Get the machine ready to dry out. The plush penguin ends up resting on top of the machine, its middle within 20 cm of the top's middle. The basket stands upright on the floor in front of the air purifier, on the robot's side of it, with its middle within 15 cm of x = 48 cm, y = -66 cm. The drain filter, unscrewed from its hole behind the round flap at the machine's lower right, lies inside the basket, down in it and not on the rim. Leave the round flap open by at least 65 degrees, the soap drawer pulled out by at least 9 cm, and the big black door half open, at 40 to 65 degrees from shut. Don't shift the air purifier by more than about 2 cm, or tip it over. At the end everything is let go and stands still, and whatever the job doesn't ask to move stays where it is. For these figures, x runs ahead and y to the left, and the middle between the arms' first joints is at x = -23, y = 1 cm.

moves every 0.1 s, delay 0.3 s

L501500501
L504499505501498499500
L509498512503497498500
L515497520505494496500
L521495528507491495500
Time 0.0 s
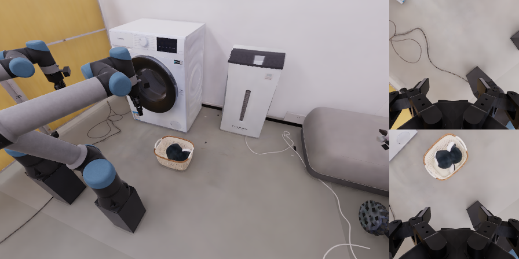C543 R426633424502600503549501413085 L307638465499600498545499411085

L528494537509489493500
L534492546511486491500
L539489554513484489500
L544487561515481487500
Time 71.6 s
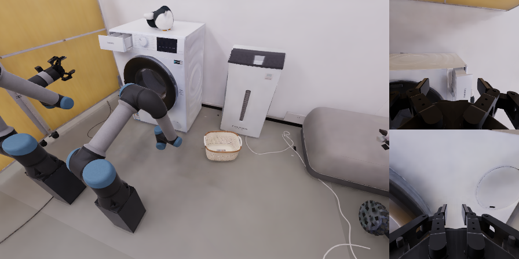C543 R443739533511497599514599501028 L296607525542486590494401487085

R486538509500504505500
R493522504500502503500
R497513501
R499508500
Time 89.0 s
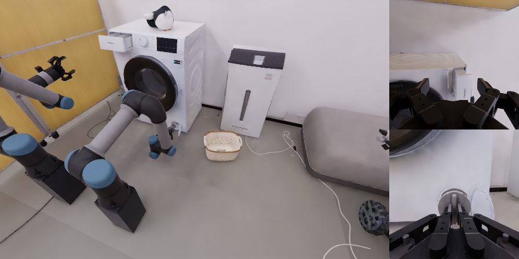C543 R446757520534500594594504466008 L296607525542486590494401487085

hold
hold
hold
hold
R499502499
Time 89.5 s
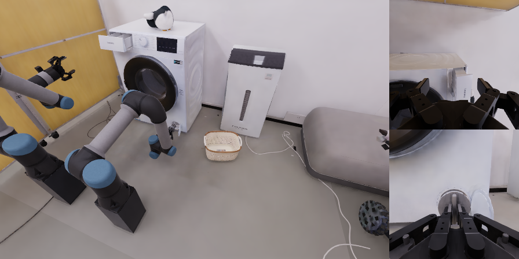C543 R446757520535500594594504465008 L296607525542486590494401487085

R499502499
R499502499
R499502499
hold
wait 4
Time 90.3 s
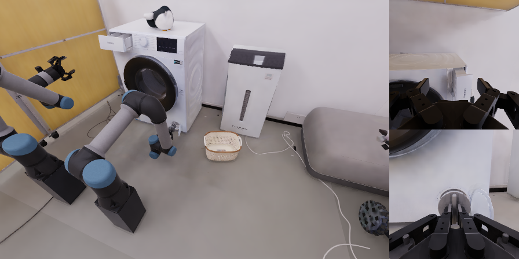C543 R446757520535500594594504465008 L296607525542486590494401487085

R501497500
R504489499498502501492
R509477497495504503492
R514462493492507505492
R517448487489509507492
R518436478486511508492
R516426467484513509492
R513421455482514510492
R509418442481515510492
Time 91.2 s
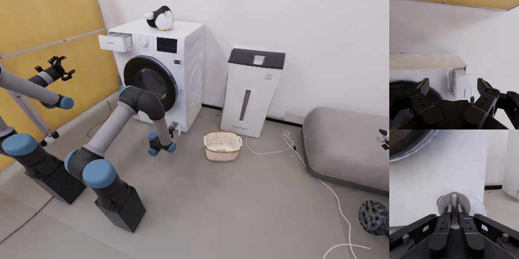C543 R449751518539508592592505461008 L296607525542486590494401487085

R504420432480515510492
R499424425480515509492
R495431423482514508492
R492440426484512506492
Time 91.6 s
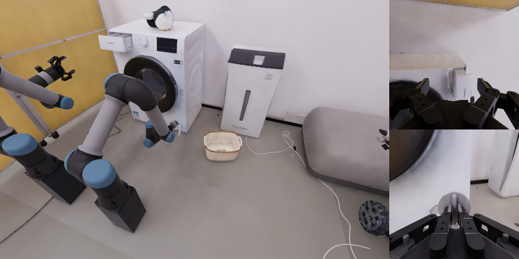C543 R452733509547524585586505450008 L296607525542486590494401487085

R492451434486510505492
R493464449490507503492
R496476466494505502492
R498485480497503501492
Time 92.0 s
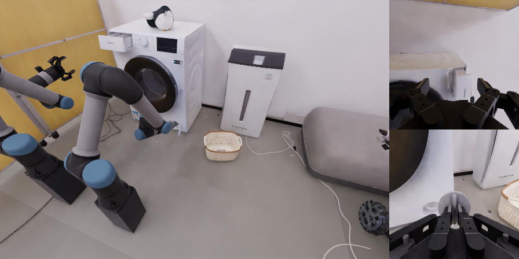C543 R451718493553539575581503441008 L296607525542486590494401487085

R500491489
R502495495
R502496497
R502497499
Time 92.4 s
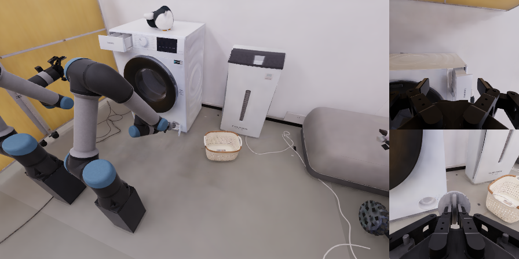C543 R449710481556547568577500436008 L296607525542486590494401487085

R502498500
hold
hold
hold
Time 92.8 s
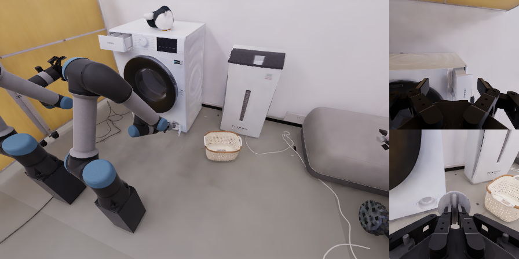C543 R449709480557547568577500436008 L296607525542486590494401487085

R504501502499501501492
R517503507498503502492
R536507514497506504492
R560511520496511506492
R584515524494515508492
R605518524493519510492
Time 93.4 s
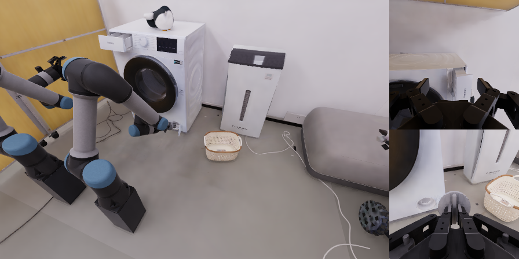C543 R451709481557547567576500435008 L296607525542486590494401487085

R623520521492523512492
R599517514493518510492
R607517507493520511492
R614518499493522511492
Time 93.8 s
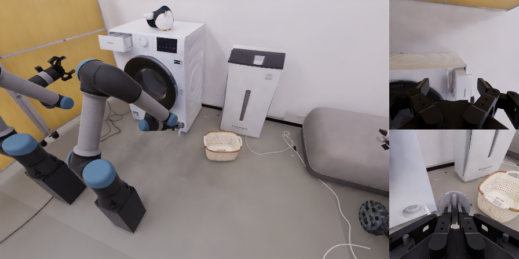C543 R465711485561552560570501428008 L296607525542486590494401487085

R625518490492524512492
R600515489494520510492
R601515481494520510492
R597514474494520510492
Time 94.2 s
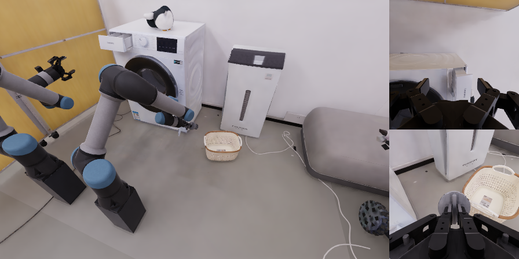C543 R496715489565562544554503416008 L296607525542486590494401487085

R596514467494520510492
R589512464494520510492
R575511465495517509492
R555509472496513507492
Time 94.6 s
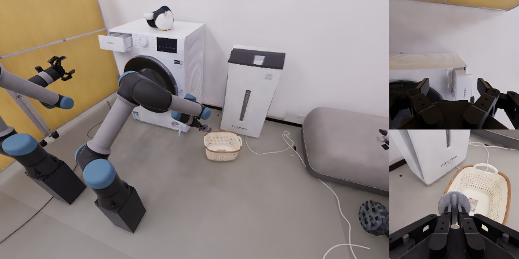C543 R521718485566570529538502408008 L296607525542486590494401487085

R535507480497509504492
R520506488498505503492
R510505494499503501492
R504505497
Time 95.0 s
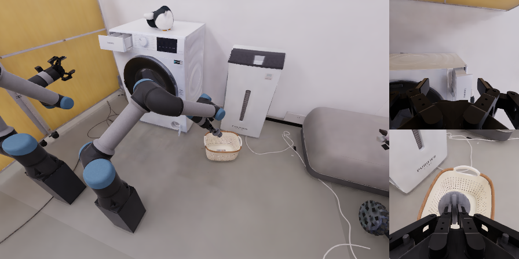C543 R540720477564575516524501403008 L296607525542486590494401487085

R501504499
R500504500
R500504500
R500503500
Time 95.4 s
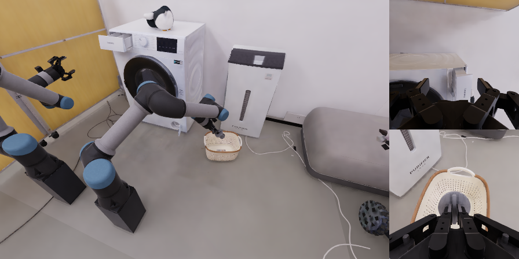C543 R544720475563576513521500402008 L296607525542486590494401487085

hold
hold
hold
hold
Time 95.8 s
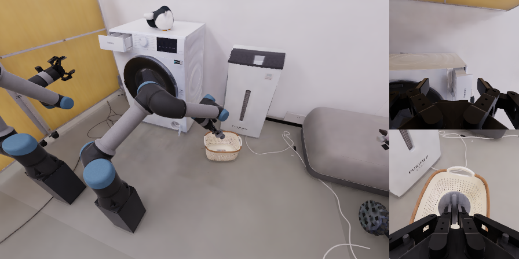C543 R544721474563576513520500402008 L296607525542486590494401487085

hold
R504511502
R514542506
R525582509
R531618510
R526602508
R523609504
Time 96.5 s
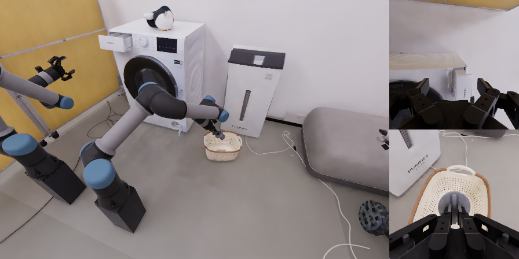C543 R545725475563576513520500402008 L296607525542486590494401487085

R516591501
R511567500
R506543499
R503524499
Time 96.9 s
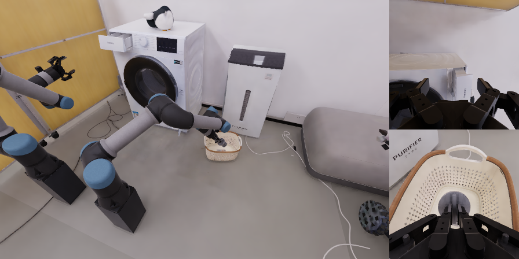C543 R552750477563576513520500402008 L296607525542486590494401487085

R502511500
R501505500
R501502500
hold
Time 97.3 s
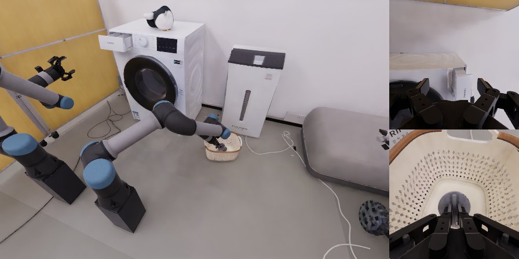C543 R554763477563576513520500402008 L296607525542486590494401487085

hold
R500500500500500501528
R500500500500500501528
R500500500500500500528
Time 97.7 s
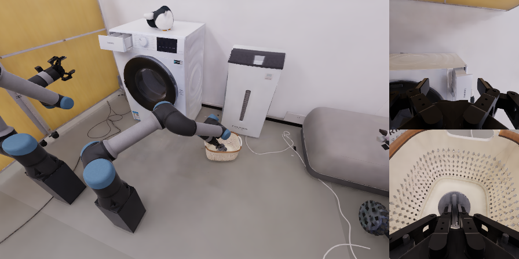C543 R554764477563576513520500402008 L296607525542486590494401487085

R500500500500500500528
R500500500500500500521
R499500500500500500508
hold
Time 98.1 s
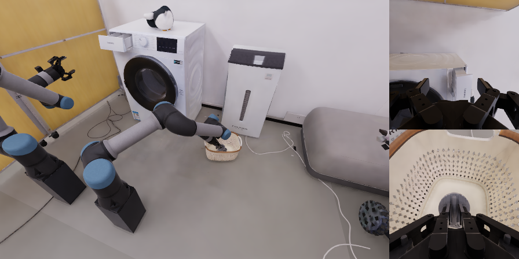C543 R554764477563577513521500402014 L296607525542486590494401487085

hold
hold
hold
hold
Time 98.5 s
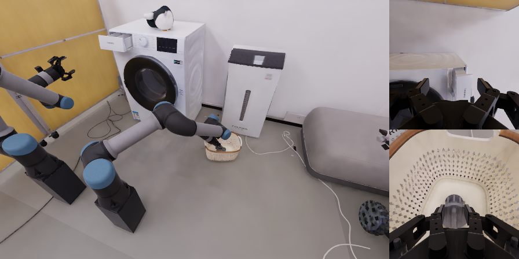C543 R554764477563577513521500402036 L296607525542486590494401487085

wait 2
R497494499
R494489498
R491484498
R490479498
R490477499
R491475500
R493474501
R494472502
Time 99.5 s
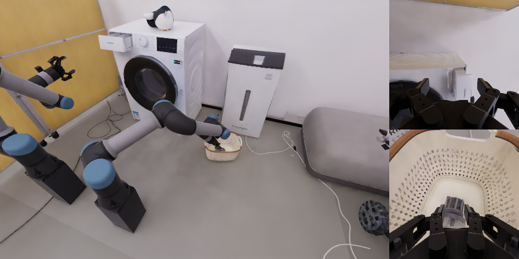C543 R552763476562577513520500402036 L296607525542486590494401487085

R495471502
R496471502
R496471502
R496471502
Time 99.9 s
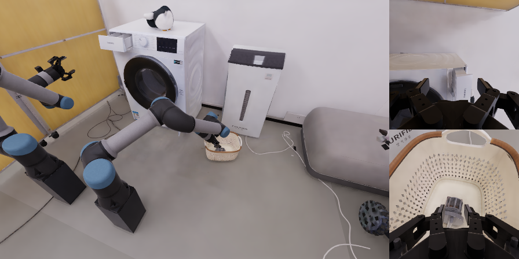C543 R550757476562577513520500402036 L296607525542486590494401487085

R496473502
R497479502
R498485502
R498490502
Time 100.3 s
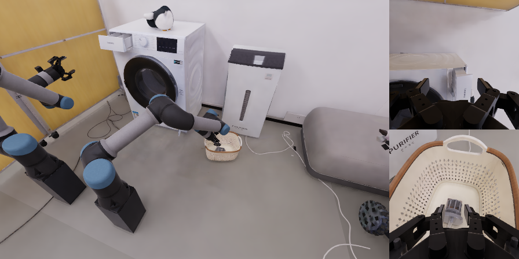C543 R550751475562577513520500402036 L296607525542486590494401487085

R499493502
R499494502
R499496502
R500498501
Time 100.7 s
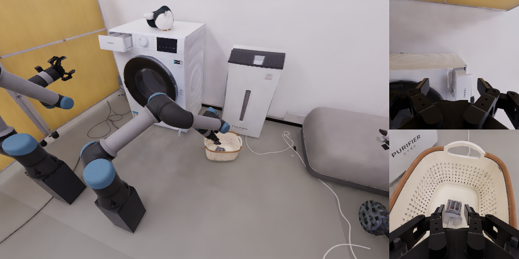C543 R549748475562577513520500402036 L296607525542486590494401487085

hold
hold
hold
hold
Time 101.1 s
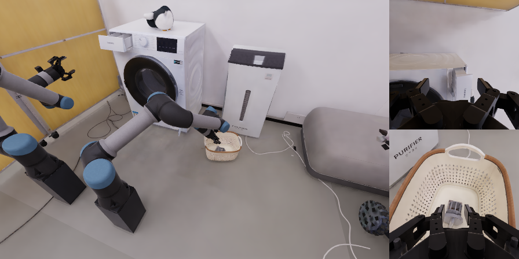C543 R549746476563577513521500402036 L296607525542486590494401487085

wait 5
R499480500
R494433500
R486387497
R487395497
R484398496
R487429497
R491454498
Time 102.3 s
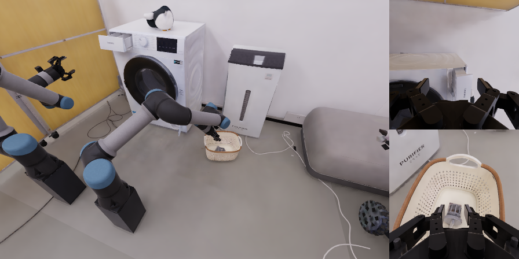C543 R548734476563577513520500402036 L296607525542486590494401487085

R494474499
R496486499
R497492500
R498495500
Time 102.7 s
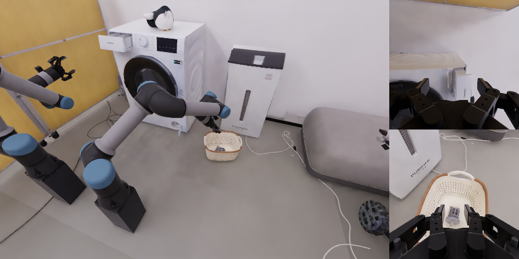C543 R545715475563577513520500402036 L296607525542486590494401487085

R498496500
R499498500
hold
hold
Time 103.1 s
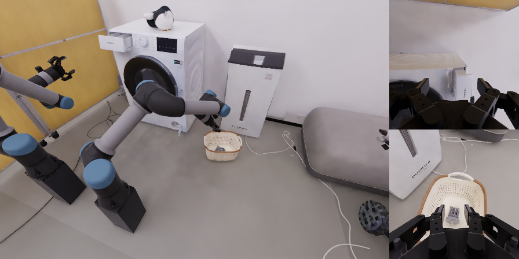C543 R545713475563577513520500402036 L296607525542486590494401487085

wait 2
R501500502501499500500
R502498508503498499500
R503495516508497498500
R505490527513495497500
R507483538518493496500
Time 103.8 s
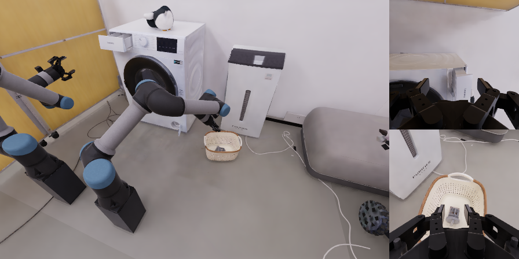C543 R544712475563577513521500402036 L296607525542486590494401487085

R508475549523490494500
R508466559528487493500
R506455567532484491500
R503442573535481490500
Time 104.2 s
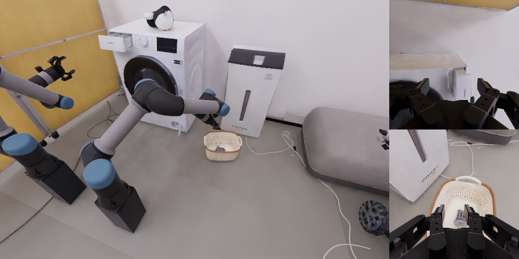C543 R545710481564574523525509403036 L296607525542486590494401487085

R498429576537477488500
R491417577539473486500
R482405575539469483500
R471396570539466481500
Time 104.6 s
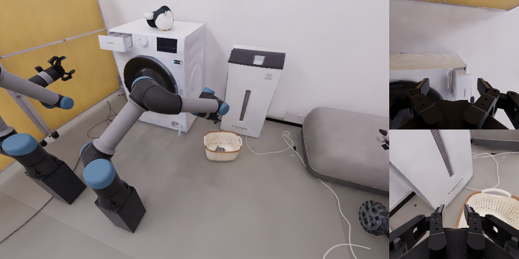C543 R547701497564560548538530412036 L296607525542486590494401487085

R458389562537462478500
R445386551535460476500
R454412534525469480500
R445414525523467478500
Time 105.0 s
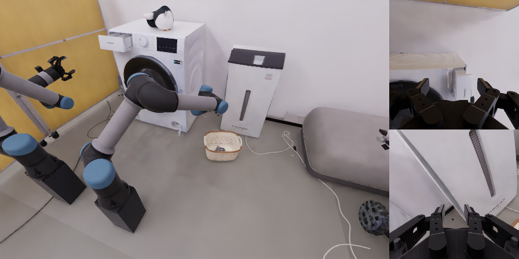C543 R544683514556535575558548434036 L296607525542486590494401487085

R435418516520465475500
R423418508519461471500
R411423499517458467500
R405433489513457463500
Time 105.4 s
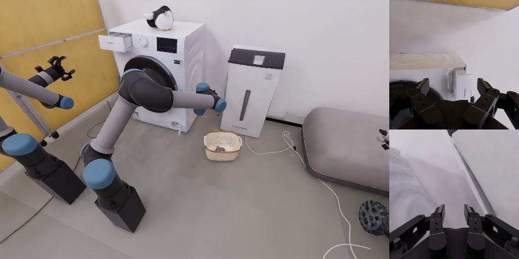C543 R532658527534504594582548469036 L296607525542486590494401487085

R404448479509458460500
R407465471505460458500
R414481465502463457500
R424496462498466456500
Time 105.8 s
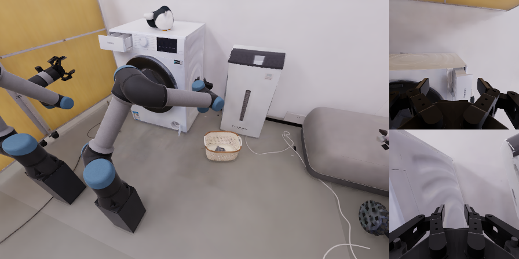C543 R513638529500484599596528505036 L296607525542486590494401487085

R436509460495470456500
R449518460493475456500
R462525461492479458500
R474528463491483460500
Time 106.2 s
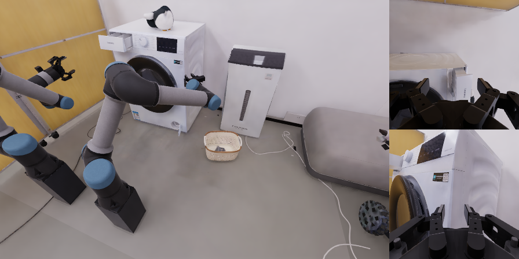C543 R488629522458488590591490541036 L296607525542486590494401487085

R485529466490487463500
R493528469491490466500
R500526473491492470500
R504522477492495475500
